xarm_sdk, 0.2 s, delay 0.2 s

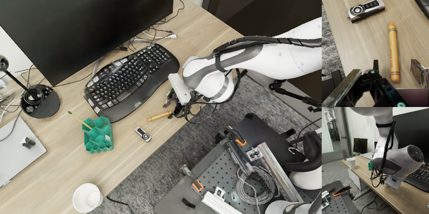R 582 29 33, 18 60 -78, 95 -31 -3, 54. Camera 309 311 857, 34 -30 -89, -64 -77 1
arm.set_servo_cartesian([581.6, 29.4, 32.7, -178.1, -38.9, 70.7])
arm.set_gripper_position(524)

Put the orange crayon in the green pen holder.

arm.set_servo_cartesian([585.1, 32.9, 16.8, -179.6, -37.8, 71.1])
arm.set_gripper_position(518)
